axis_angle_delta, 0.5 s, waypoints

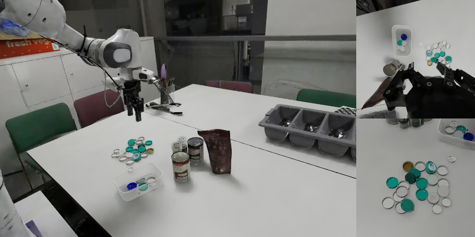R 534 81 258, -8 4 -100, 18 98 2, 72. Camera 47 -666 633, 64 64 -42, 68 -73 -8

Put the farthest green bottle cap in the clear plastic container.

position: 13.6 12.8 -14.0; rotation: -0.18 -0.24 -0.95 17.3; gripper: 6.0
